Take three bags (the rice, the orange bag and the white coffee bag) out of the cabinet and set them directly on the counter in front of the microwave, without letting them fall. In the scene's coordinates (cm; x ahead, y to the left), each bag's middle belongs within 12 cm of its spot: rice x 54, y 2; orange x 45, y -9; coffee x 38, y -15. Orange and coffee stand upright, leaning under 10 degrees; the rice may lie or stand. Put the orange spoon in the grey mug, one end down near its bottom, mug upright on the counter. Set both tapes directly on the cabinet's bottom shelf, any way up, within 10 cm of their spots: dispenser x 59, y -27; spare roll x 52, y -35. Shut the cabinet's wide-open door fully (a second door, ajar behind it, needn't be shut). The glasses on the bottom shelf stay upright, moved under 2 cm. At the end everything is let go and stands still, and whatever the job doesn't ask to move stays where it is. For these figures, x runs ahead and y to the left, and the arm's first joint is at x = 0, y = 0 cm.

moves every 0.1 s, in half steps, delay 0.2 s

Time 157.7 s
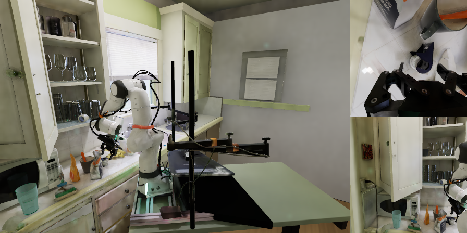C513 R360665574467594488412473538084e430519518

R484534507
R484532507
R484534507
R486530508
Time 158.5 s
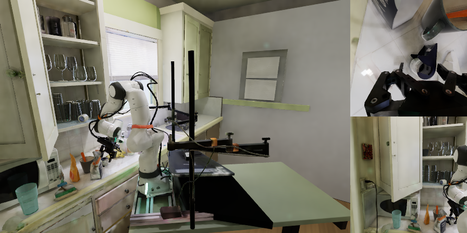C513 R358670573466593486412474539084e425522521

R492522510504504500500
R492520510504504500500
R492518512504504500500
R492518512504504498500
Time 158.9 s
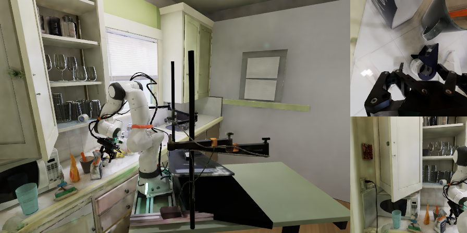C513 R358671573466593486412474539084e424523522

R493516510
R496512506
R497508503
hold
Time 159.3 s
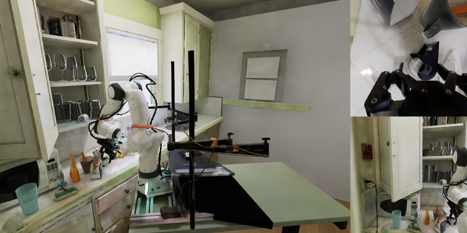C513 R357673574466593488412473539084e423524523

hold
R500496500
R502496499
R502496499
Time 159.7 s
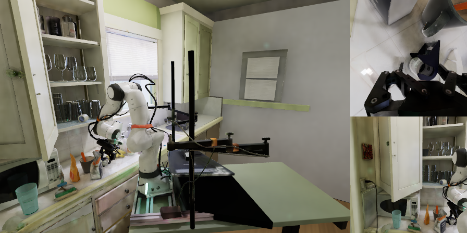C513 R357674574466593488412474540084e422525524

R501496497
R501496497
R501496497
R501496497
R501496497
R501496497500500500460
R501496497500500500460
R501496497500500500460
R501496497500500500460
R503498497500500500460
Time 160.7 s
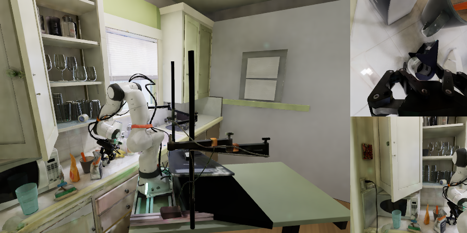C513 R357673575466593488412473540066e422524524

R503498497500500500460
R503498497500500500460
R503498497
R503498497
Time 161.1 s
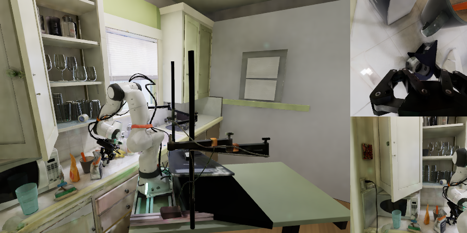C513 R357673575466593488412473540060e422524524

hold
hold
R500494500
R500486500
R503474501
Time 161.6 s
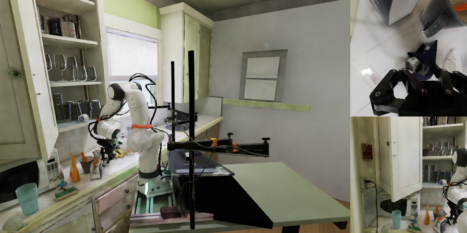C513 R357673574466593488412473540060e423524523

R504464500
R511448504500502500490
R516436511501506502490
R526426519502514505490
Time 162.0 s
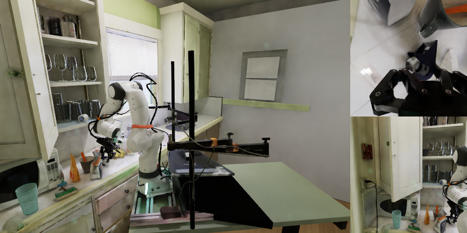C513 R357670575466593489413472540060e425522522

R534420527504520509490
R534416522503524512490
R532414517503524512490
R522406501502524514490
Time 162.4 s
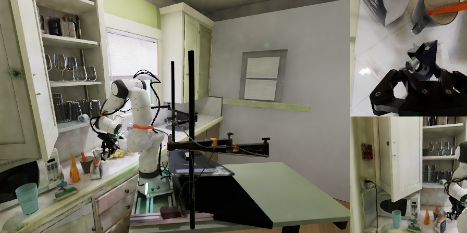C513 R359660578462592494417469546060e432518517

R515400489503524516490
R507388473502524519490
R501380458500524520490
R493370440497522523490
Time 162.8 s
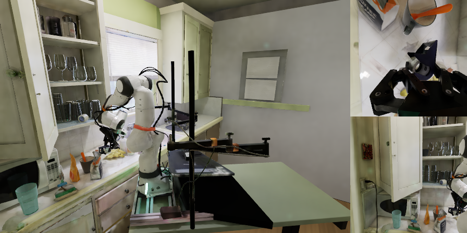C513 R361646579456590500425463555060e443514508

R489364426497520523490
R484364415495518524490
R482364407495514522490
R478368402493512523490
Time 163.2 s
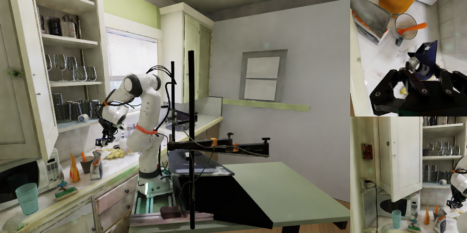C513 R359628572446584506437455563060e458512495

R476370401492512521490
R470372404489512520490
R467374407489512520490
R458380416488514518490
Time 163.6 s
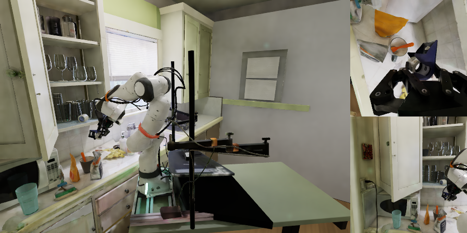C513 R355608559437577508448450569060e473515480

R450384424488516516490
R437398438486516513490
R426406452484516509490
R417422476483518506490
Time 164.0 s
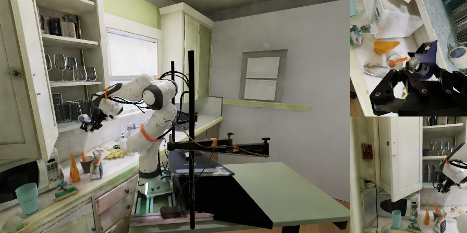C513 R348590546430570511459448575060e482521469

R412434494484518503490
R419452506485514500490
R426466511486512498490
R442480513488506499490
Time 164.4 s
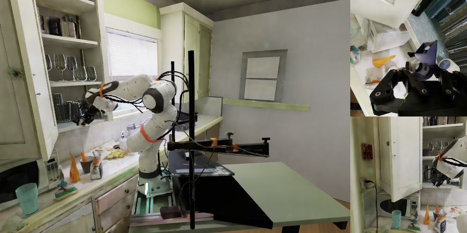C513 R340578540427567514469450581060e481522465

R457490513492502497490
R467494510492500497490
R474494510
R476494506
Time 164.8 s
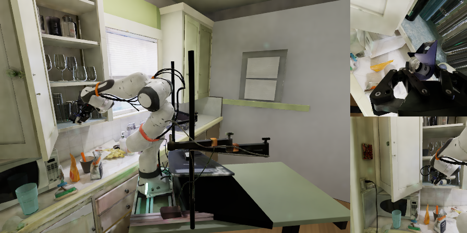C513 R335576541428568515473453584060e476521465

R478494505
R480494505
R485496505
R490500502
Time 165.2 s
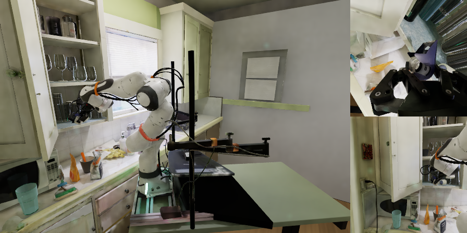C513 R333575541428568514473454585060e475520467

hold
hold
R504500498
R505498498
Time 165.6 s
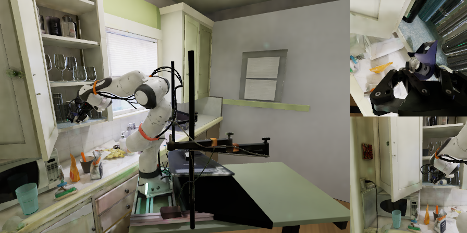C513 R331575542429569512472456585060e473519468

R505498498
R505498498
R505498498
R505498498
R505498498
R505500498
R504502498
R504504500
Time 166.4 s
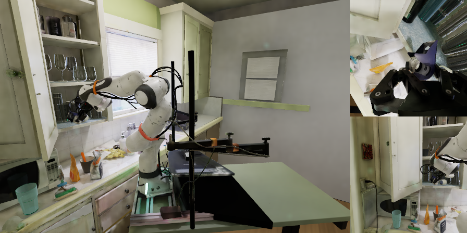C513 R331574542428569513472455585060e473519468

R504504500
R504504500
hold
hold
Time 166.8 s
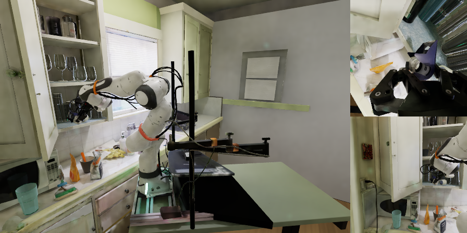C513 R331575542429569513472455585060e473519468

hold
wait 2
R487500506498504501490
R476498511496510500490
R455498522489518500490
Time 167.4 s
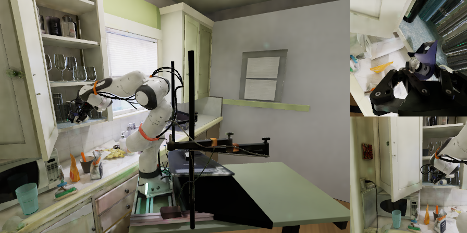C513 R332575542429569513472455585060e473519467

R434494534487524499490
R418494541482526499490
R408492548482528499490
R409494547483526501490
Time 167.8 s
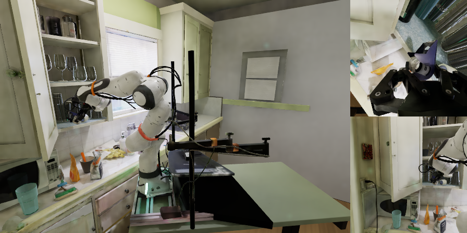C513 R329575543431570515479460589060e469518467

R412494544484524503490
R421494538486520504490
R428496535486516504490
R434502529489512505490
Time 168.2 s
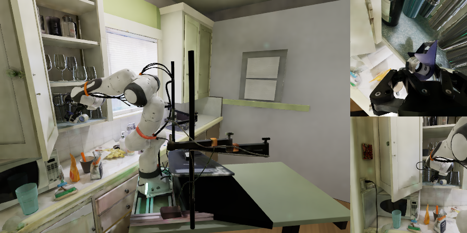C513 R320575548435573519491468594060e459516471

R440506527492510506490
R448504521494508505490
R455506516496504506490
R462506513498502505490
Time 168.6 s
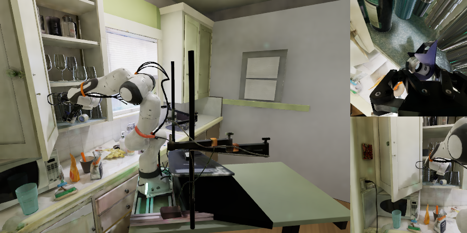C513 R314577551436575519498473596060e453515475

R466508511
R468508512
R468508512
R468508512
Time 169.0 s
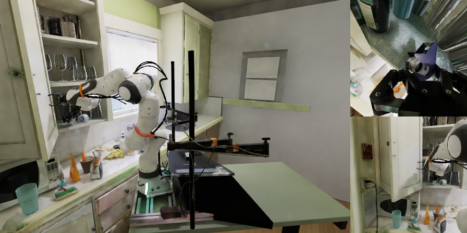C513 R312579551437575519499474597060e451514477

R470504511
R474500510
R475500509
R477500508
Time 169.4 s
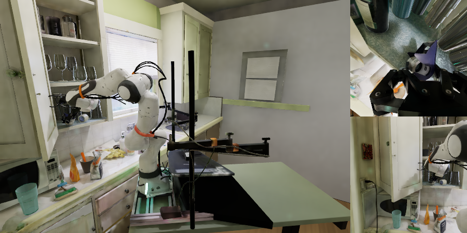C513 R311580552436575519499474597060e449514479

R477500508
R477500508
R479500507
R485500507
R493500503
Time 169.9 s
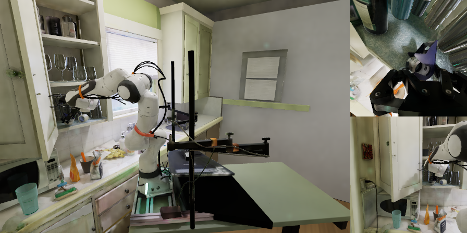C513 R309580552435574520500474596060e449514480

hold
hold
hold
R504500498
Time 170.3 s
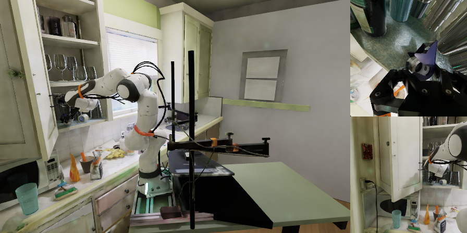C513 R307580553435573519500475597060e448514482

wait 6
R504500498502500499520
R504500498502500499520
R504500498502500499520
R504500500500500500513
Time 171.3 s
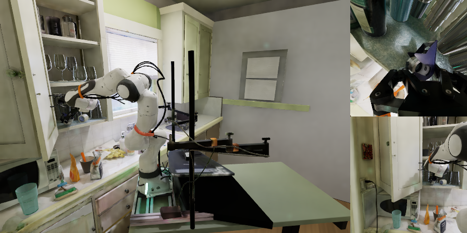C513 R307580553435573519500474597063e447514482

R505500502
R505498502
R503498503
R503498503
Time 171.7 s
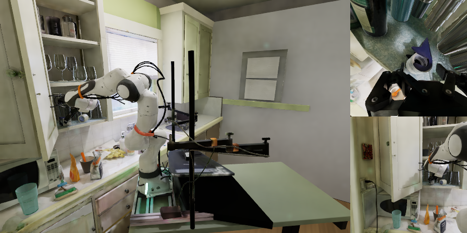C513 R307581553435573519499474597080e448514482

hold
hold
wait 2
R509492496
R518486492
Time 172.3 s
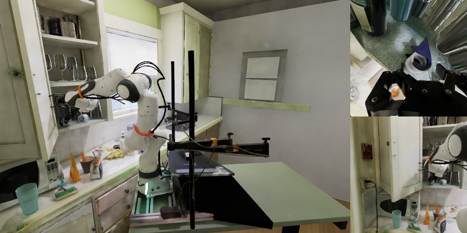C513 R308580553435573520500474596080e448514481

R533474485
R547468477
R553462472499496498500
R556462468
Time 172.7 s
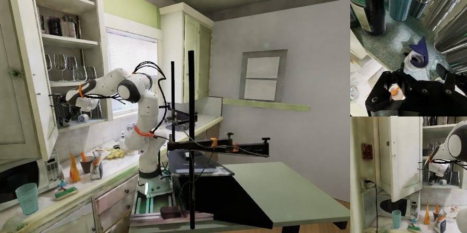C513 R310578554435573520500473596080e450514479

R557464466503490497500
R556468464503484497500
R555472460504476494500
R552474459506470493500
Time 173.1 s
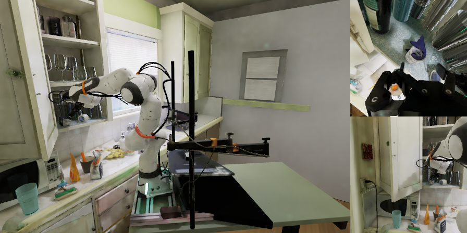C513 R318572551435573520497472596080e456516472

R549474458507464490500
R548474456508460490500
R551470453510454489500
R555468451510452489500
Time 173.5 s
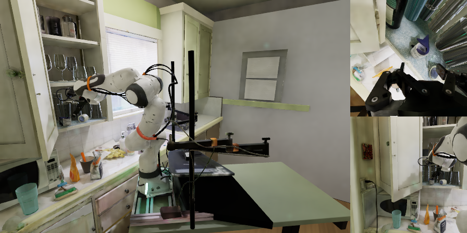C513 R325567546435575513483468593080e464517468

R556468453512452488500
R551470457512454488500
R534478469508466490500
R528482474507472490500
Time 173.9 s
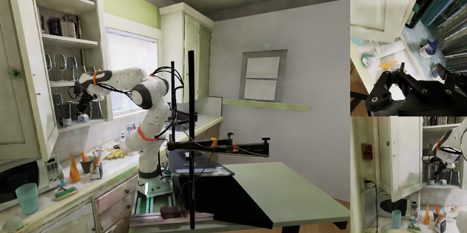C513 R333562540436577503460464585080e471519466

R524486480507474490500
R522486481507476490500
R519486485505478491500
R518486487505482491500
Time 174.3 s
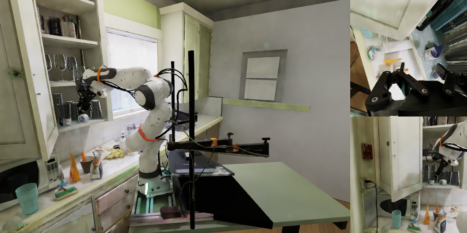C513 R338559535439579497447462576080e475520466

R515488489505484491500
R514490492503484492500
R514492492503486492500
R514492492503486492500
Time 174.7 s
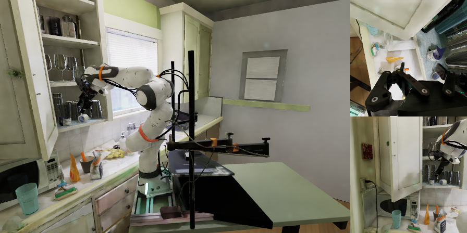C513 R341557533441580494440461570080e477520466

R509494496503488492500
R505496498502492495500
R503498501500496496500
R501500502500496496500
